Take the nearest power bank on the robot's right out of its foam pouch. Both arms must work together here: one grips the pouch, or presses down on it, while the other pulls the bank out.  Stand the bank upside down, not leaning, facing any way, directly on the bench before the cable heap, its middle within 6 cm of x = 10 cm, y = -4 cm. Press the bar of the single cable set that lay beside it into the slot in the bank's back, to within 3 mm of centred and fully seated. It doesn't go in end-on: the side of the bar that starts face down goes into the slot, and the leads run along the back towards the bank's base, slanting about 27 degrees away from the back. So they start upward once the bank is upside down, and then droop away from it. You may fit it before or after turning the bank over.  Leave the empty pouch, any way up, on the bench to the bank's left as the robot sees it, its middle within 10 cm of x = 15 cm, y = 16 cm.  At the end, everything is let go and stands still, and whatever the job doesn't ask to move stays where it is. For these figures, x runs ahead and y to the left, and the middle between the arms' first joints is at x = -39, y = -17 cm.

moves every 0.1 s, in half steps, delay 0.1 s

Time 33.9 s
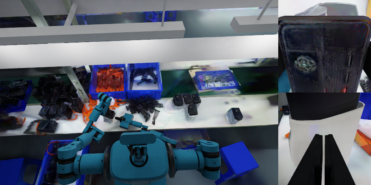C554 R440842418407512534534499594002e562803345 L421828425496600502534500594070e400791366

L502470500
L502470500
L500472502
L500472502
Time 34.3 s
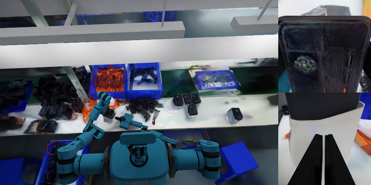C554 R440842418407512534534499594002e562803345 L421822425496600501534500594070e400789368

L500472502
L500470502e489482514
L500470500e487482515
L498470502
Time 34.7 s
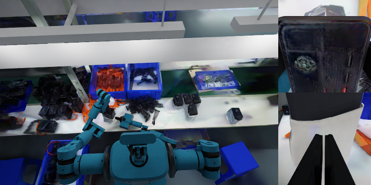C554 R440842418407512534534499594002e562803345 L421816425497600501534500594070e400786370

L500470502
L502472502
L502472502
L500472500
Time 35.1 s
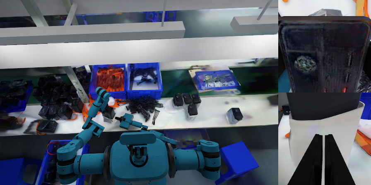C554 R440842418407512534534499594002e562803345 L421810425496600501534500594070e400782373

L500470500e487480513
L500470502e485478515
L498470502
L500472500
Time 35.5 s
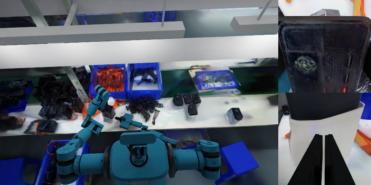C554 R440841418407512534534499594002e562803345 L421804425497600501534500594070e399779375

L500472502
L500472502
L500470500e485476513
L502470500e481474515
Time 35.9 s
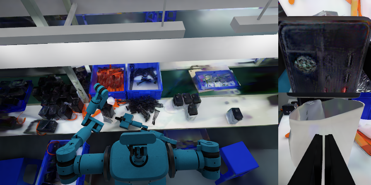C554 R440841418407512534534499594002e562803345 L421798425497600501534500594070e399775378

L496478502
L498490502
hold
hold
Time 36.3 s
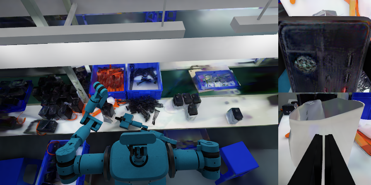C554 R440841418407512534534499594002e562803345 L422795425497600502534499594070e398772379

hold
R500500500500500500514
R500498500500500500514
R500500500500500500508
hold
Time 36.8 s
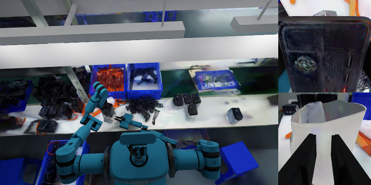C554 R440841418407512534534499594015e563803345 L422795425497600502534499594070e398772379

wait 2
R510498496500500500508
R522496491500500500508
R528500491
R520500495
